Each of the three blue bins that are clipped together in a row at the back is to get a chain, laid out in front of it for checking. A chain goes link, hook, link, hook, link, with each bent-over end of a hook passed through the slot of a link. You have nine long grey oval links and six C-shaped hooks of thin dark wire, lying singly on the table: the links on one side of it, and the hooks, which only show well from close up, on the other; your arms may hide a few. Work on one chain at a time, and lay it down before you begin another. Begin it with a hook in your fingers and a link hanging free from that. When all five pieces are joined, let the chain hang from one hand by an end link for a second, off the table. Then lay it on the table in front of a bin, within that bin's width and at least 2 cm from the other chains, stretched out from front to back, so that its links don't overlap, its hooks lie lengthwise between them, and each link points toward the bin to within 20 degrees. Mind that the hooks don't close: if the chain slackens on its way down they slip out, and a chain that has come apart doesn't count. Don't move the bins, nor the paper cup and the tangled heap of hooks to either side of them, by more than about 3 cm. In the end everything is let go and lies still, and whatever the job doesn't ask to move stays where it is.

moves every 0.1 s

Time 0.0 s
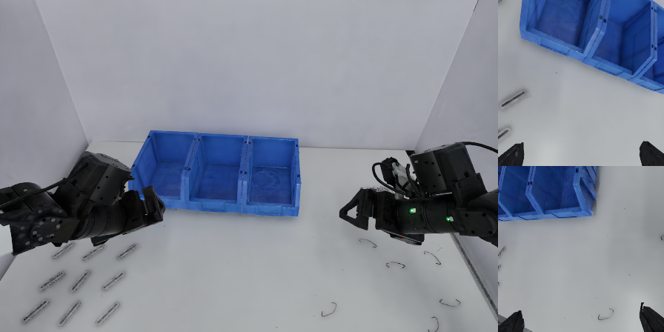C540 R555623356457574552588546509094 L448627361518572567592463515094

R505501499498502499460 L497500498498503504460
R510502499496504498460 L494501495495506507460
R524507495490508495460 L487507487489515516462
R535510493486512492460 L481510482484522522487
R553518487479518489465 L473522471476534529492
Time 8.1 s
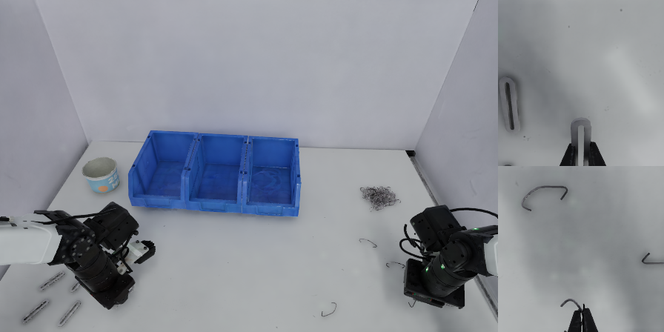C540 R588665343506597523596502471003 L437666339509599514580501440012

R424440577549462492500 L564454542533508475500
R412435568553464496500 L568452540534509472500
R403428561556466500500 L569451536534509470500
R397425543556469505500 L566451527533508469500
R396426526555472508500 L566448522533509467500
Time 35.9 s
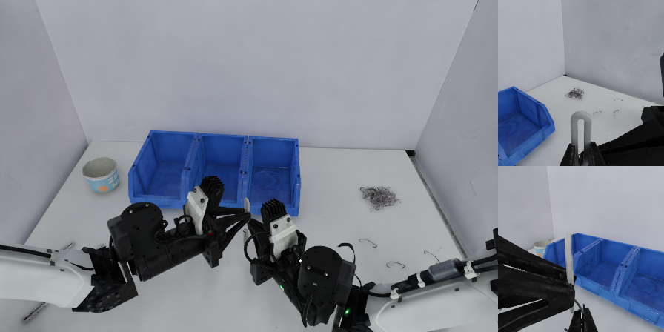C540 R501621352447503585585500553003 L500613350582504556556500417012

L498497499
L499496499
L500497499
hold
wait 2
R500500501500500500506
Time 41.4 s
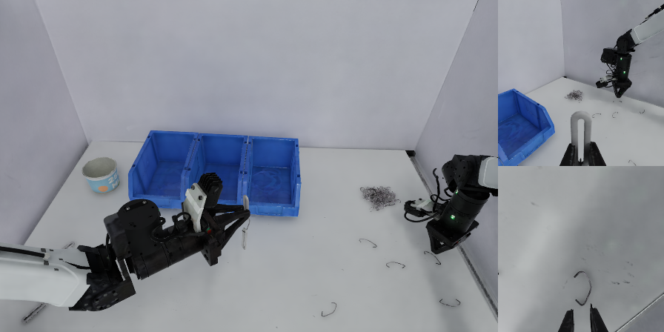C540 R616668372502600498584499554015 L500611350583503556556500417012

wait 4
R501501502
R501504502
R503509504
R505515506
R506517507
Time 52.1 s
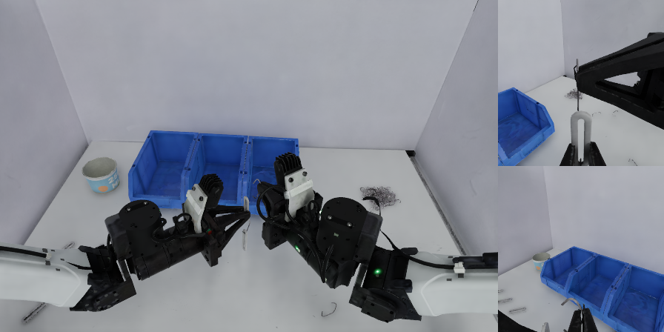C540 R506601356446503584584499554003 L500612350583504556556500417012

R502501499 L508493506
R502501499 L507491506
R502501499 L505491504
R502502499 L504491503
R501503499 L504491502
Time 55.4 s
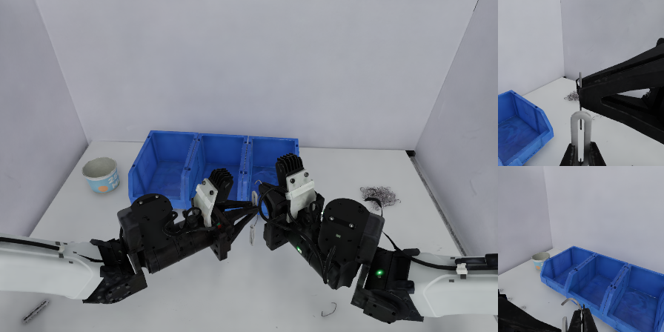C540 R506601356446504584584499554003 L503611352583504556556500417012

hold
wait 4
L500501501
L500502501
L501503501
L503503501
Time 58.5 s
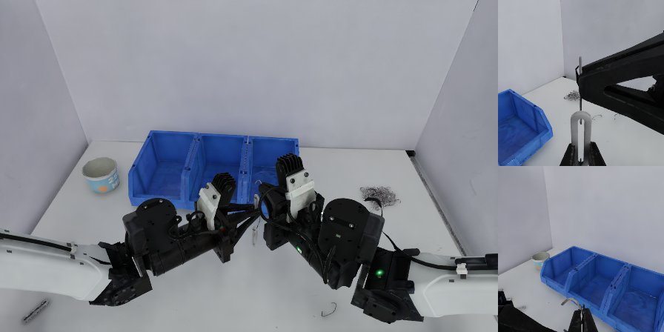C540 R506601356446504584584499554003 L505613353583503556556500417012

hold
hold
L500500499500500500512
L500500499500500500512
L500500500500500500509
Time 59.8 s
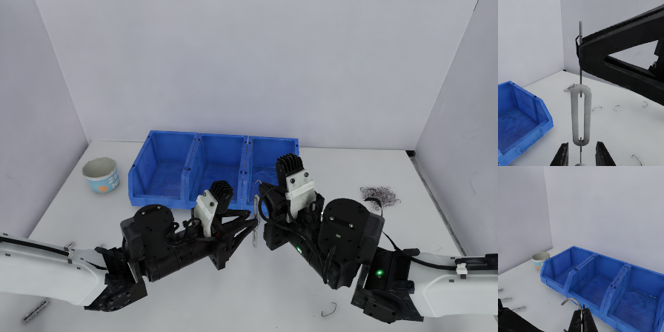C540 R506601356446504584584499554003 L502618352583507556556500417024

L473490498499497505500
L467495509496494512519
L462508520492492520519
L456527531486489530512
L454538537482489537500
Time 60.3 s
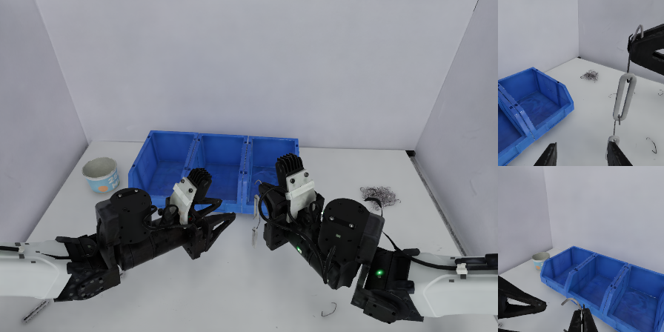C540 R506601356446504584584499554003 L489617357575522563564503423042

L449541534478490539500
L442545527475491540500
L433552513471492540500
L428557503468493540500
L424561491465494538500
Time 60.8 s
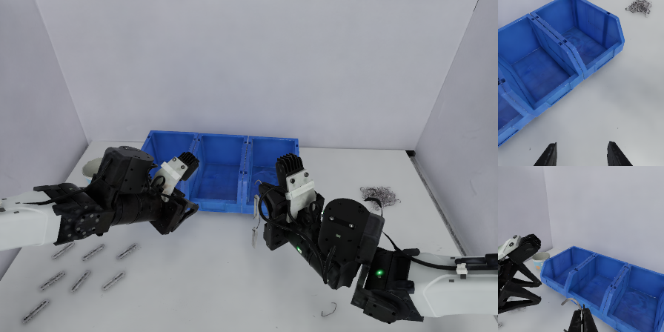C540 R506601356446504584584499554003 L467629370546564561573512433042

L420562483463495536500
L418560471461496533500
L419557463460496530500
L425554456460497526500
L432552453461498522500
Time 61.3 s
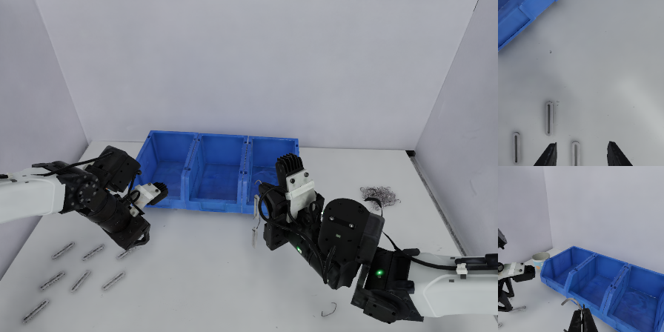C540 R506601356446504584584499554003 L439651364513595529576509436042

L444546456466499517500
L455541459471499513500
L469533465478501509500
L478528469483501506500
L487520477488502504500
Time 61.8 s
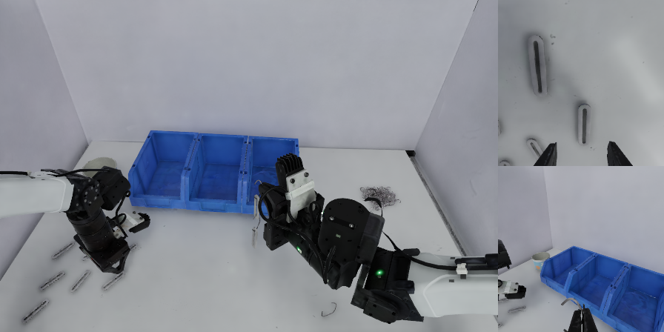C540 R506601356446504584584499554003 L426665355500600505578503437042

L491513483491501503500
L494507488494501502500
L495504489494501501500
L495503489495501501500
L495502489494501501500
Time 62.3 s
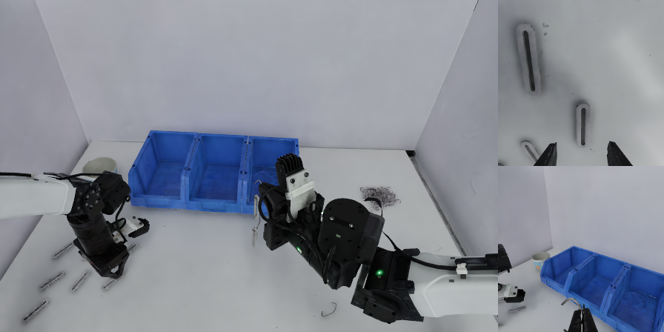C540 R506601356446504584584499554003 L425667354500600503577502436042

L495502489494501501500
L495502489494501501500
L496502490495501501500
L498501491496500501500
L500500494
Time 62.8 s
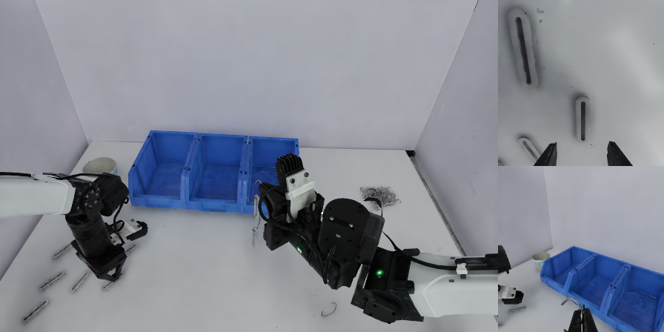C540 R506601356446504584584499554003 L424667352499600500577501436042

L500500496
hold
hold
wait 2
L502504501
L502507502
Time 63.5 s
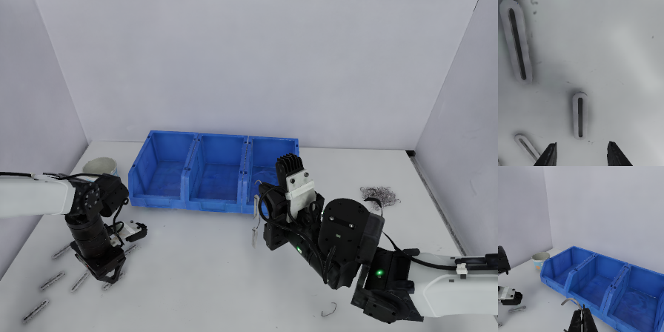C540 R506601356446504584584499554003 L424667351498600498577500436042

L503515503
L503520504
L504520507
L504516508503499499500
L505510510504499498500
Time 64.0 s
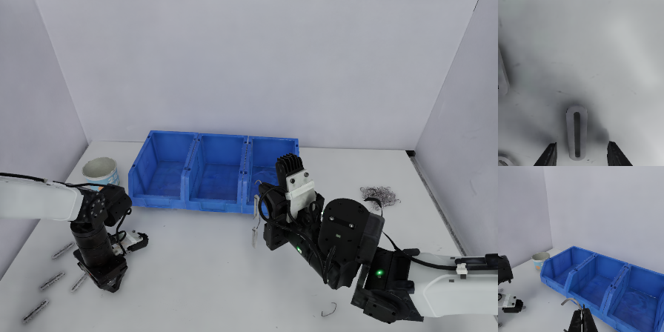C540 R506601356446504584584499554003 L423674350497600494577498436042

L505506510505500498500
L504503508504500498500
L504502507504500499500
L504502507504500499500
L504502507504500499500
L504502507504500499500
L504502507504500499500
L504502507504500499500
L504502507504500499500
L504502507504500499467
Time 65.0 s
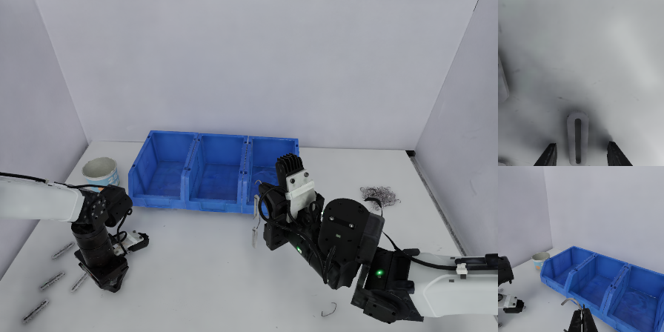C540 R506601356446504584584499554003 L423675350497600495577499436037

L504502507504500499467
L503502506503500499479
L503502504
L503502504
L503502504
L503502504
L503502504
L503499504
L503496504
L508487507505501498500
L513478510508501496500
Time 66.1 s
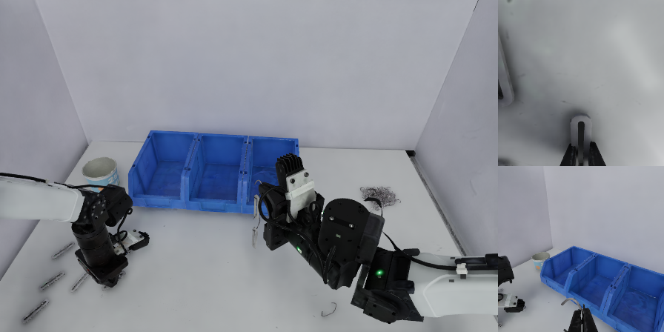C540 R506601356446504584584499554003 L424675351498600496577500436012

L527462518515503492500
L539446525522504489500
L557430533531505482500
L571421539538506477500
L583415539541506471500
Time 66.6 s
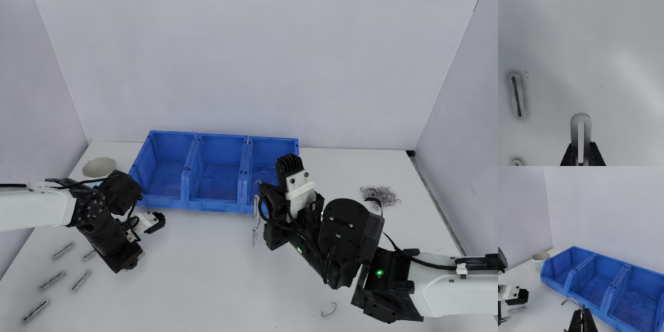C540 R506601356446504584584499554003 L439659356512597521572506431012

L589412536543506467500
L589410524541507462500
L587408514540507458500
L580406498537508455500
L576401488536509451500
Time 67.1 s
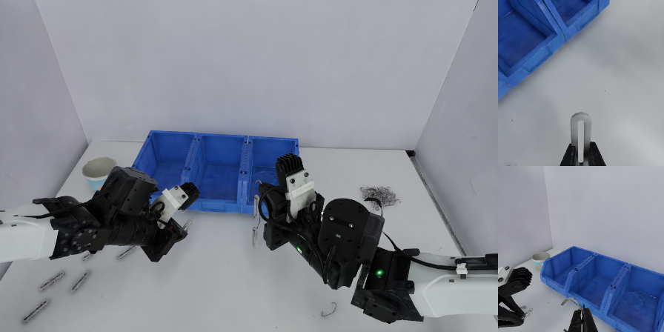C540 R506601356446504584584499554003 L470637358550569553565510425012

L569398480533510449500
L561395475531510448500
L552401479526508452500
L545407483522507457500
L536422495517504465500
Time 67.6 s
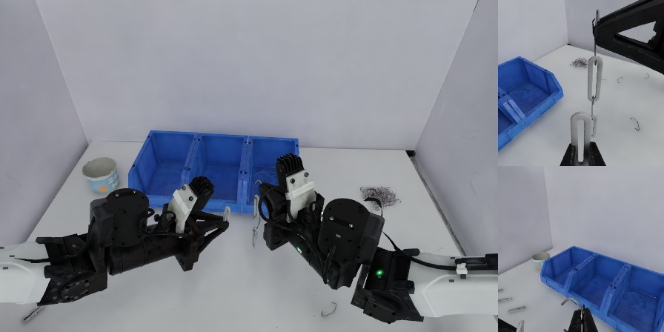C540 R506601356446504584584499554003 L492615347580524555556503417012

L529440504513501474500
L522456510509499482500
L518457512508498485500
L513454511508498486500
L509456509507498487500
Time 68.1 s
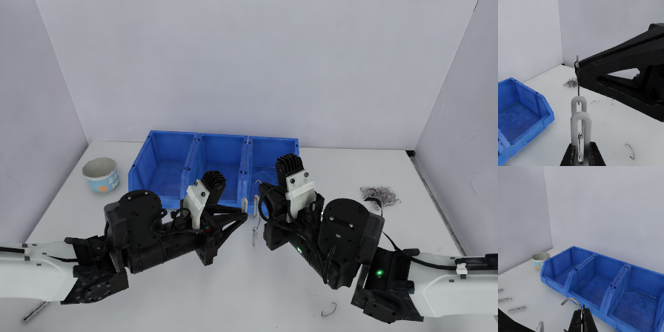C540 R506601356446504584584499554003 L499611349583514554555501416012

L505460506506498489500
L504463505506498490500
L503464505506498490500
L503465505506498491500
L503465505506498491500
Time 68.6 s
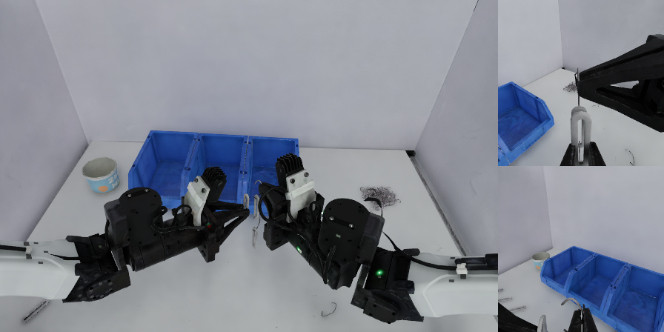C540 R506601356446504584584499554003 L499610350583512554555500416012

L503469504505498491500
L501479503504499494500
L499491501502499497500
L499498500
hold
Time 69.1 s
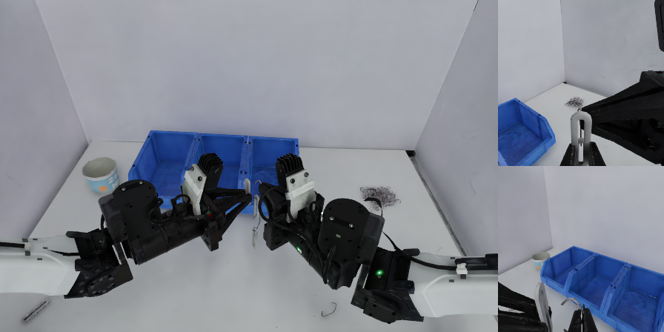C540 R506601356446504584584499554003 L500601351583502556556500417012

hold
L500502500
L500502499
L500502499
L500502499
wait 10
L499499500
R499500500 L499495500
L500488500
L500480501
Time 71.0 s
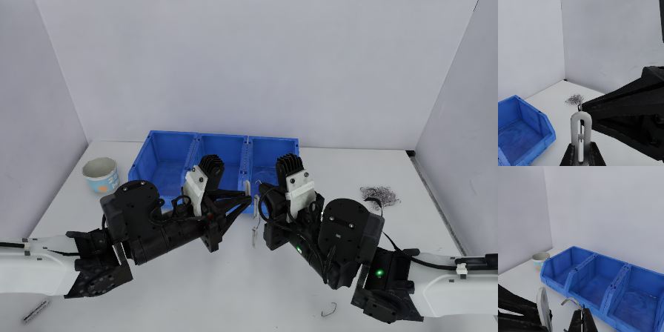C540 R506601356446504584584499554003 L500602351583504556556500417012

L502475502
L503475502
L503484503
L503491503
L502494502
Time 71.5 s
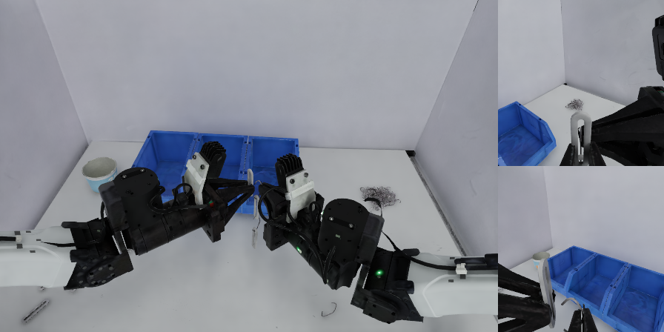C540 R506601356446504584584499554003 L501597351583503556556500417012

L502495502
L501495502
L501495502
L501495502
L501495502
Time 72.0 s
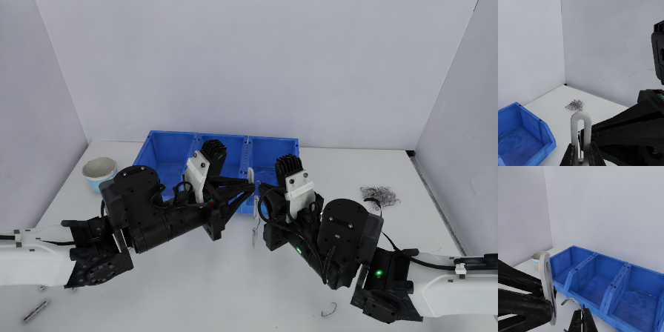C540 R506602356446504584584499554003 L502596352583503556556500417012

L501498501
hold
L500502501
L500502501
L500502501
L500502501
L500502501
L500502501
L500502501
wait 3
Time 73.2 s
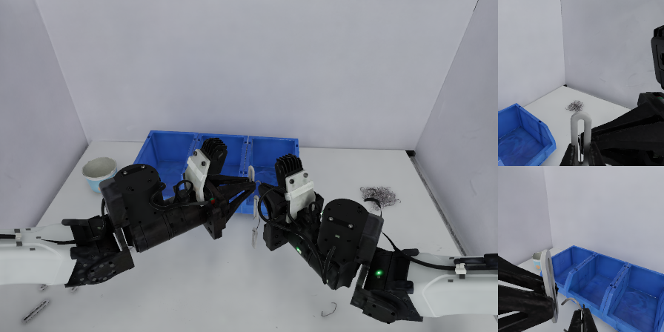C540 R506602356446504584584499554003 L502595352583503556556500417012

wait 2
R500499501
R499499501 L501500500
L502501501
L503501501
L503500502
L503497502
L503495502
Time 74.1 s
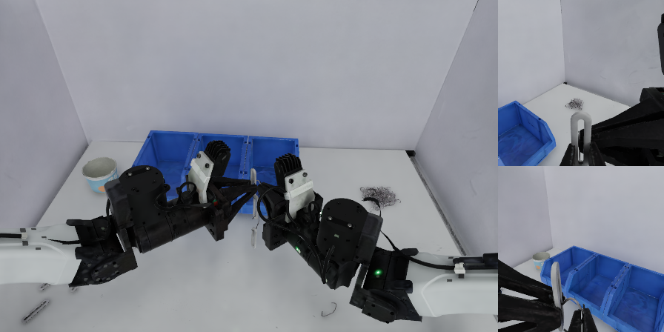C540 R506601356446504584584499554003 L503597352583504556556500417012

L502494502
L501495501
L501495501
L501494500
L501495500
L500495500
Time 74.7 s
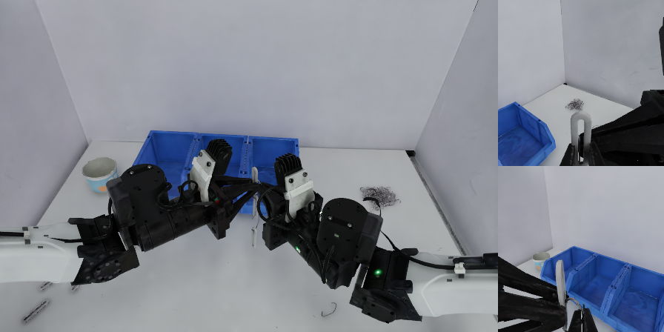C540 R506601356446504584584499554003 L503597353583504556556500417012

L500496500
L500497500
L500497500
L500497500
L500498500
L500498500
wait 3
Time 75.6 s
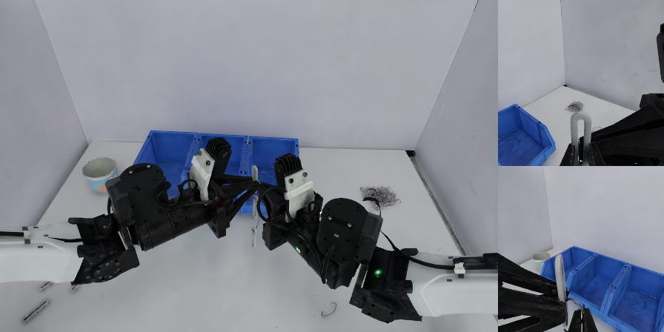C540 R506601356446504584584499554003 L503596353583503556556500417012

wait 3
L500500500
L500499500
L500497500
L500495500
L501494501
L502496501
L502498501
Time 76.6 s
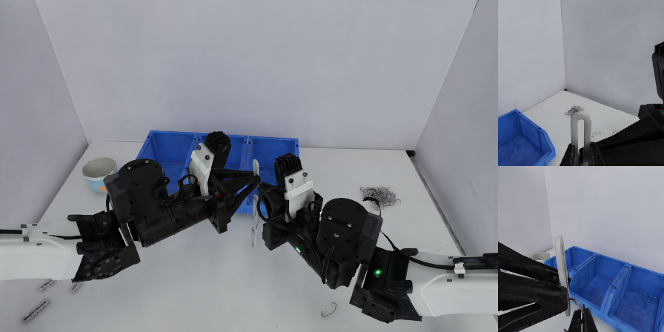C540 R506601356446503584584499554003 L504592353583500556556500417012

L502501501498500503500
L502503501498500503500
L502503501498500503500
L502504501498500503500
L501503501498500503500
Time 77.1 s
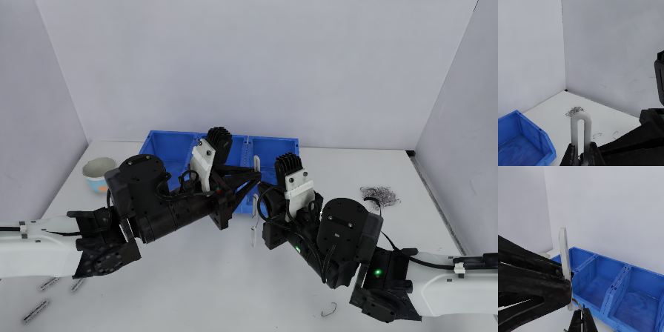C540 R506601356446503584584500554003 L504591353582501557557500418012

L501503501
L501504500
L501504500
L501504500
L500503500
L500504500
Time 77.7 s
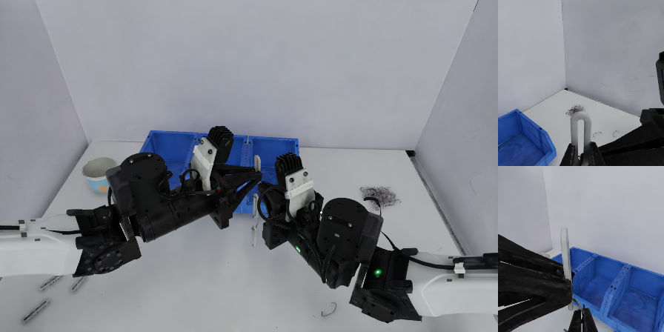C540 R506601356447503585585500553003 L504591354582502557557500418012

L500503500
L500503500
L500502500
hold
hold
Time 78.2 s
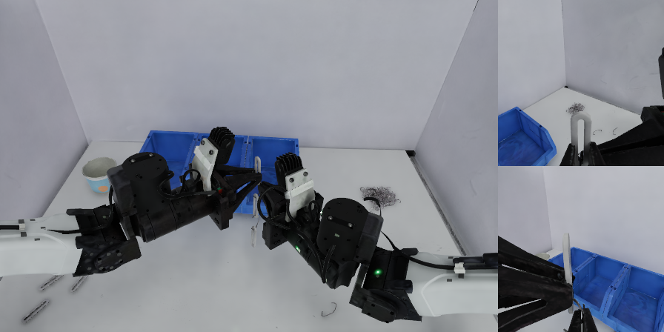C540 R506601356447503585585500553003 L504592354582503557557500418012

hold
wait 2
R500501500500500500506
R500500500500500500506
R500501500500500500505
hold
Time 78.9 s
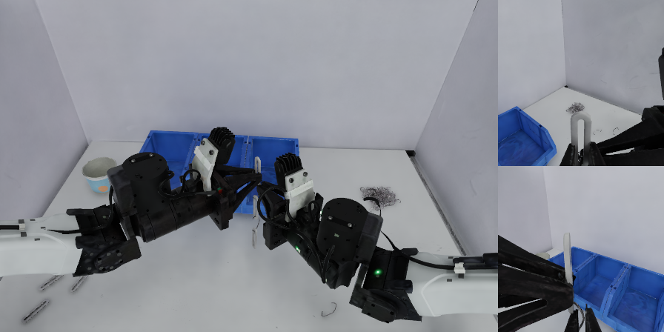C540 R506601356446503584584499554007 L504592354582504557557500418012

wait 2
R501500499 L500497500
R502500498 L500494500
R505500494 L500494499
R507500491 L500496499
R509505487500500500529 L500498499
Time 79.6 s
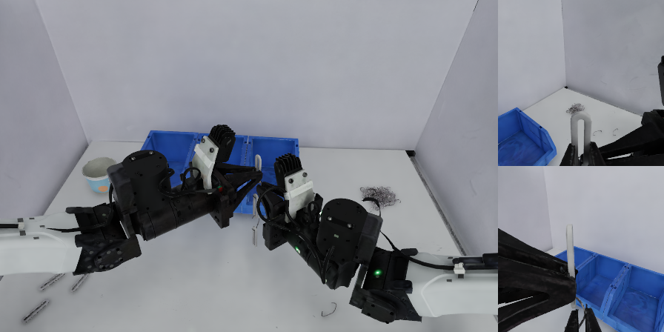C540 R506602355446504584584499554012 L504591354582503557557500418012

R511509484500500500529
R510519486501501501519 L499498499
R509525490502502503500
R508532494502503504500 L500498499
R505539497502503503500 L500498500
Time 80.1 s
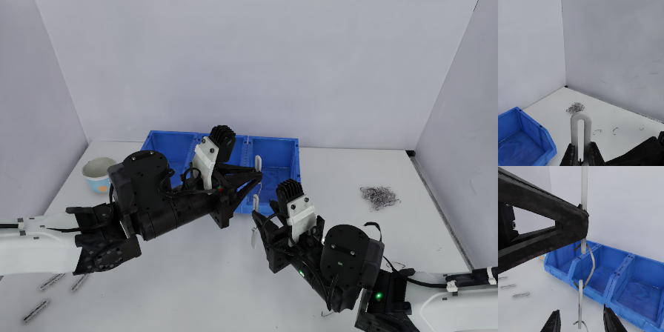C540 R507612351444506583583498556036 L504592354582504557557500418012

R504543498502503503500 L499497500
R504540498502503504500 L499497500
R505536498503503505500 L500498499
R505533498503503506500 L500498499
R504526499503503506500 L500498499
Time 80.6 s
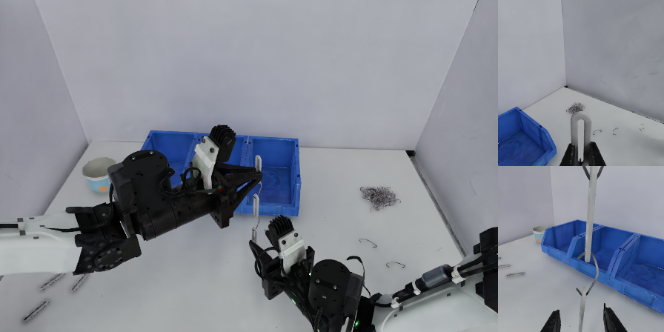C540 R506631351445508583583497556036 L504592354582504557557500418012

R503520501503502506500 L499498500
R502507505503502506500 L499498500
R501498508503502505500 L499498500
R499493511503502505500
R496490512502502504500 L500498499
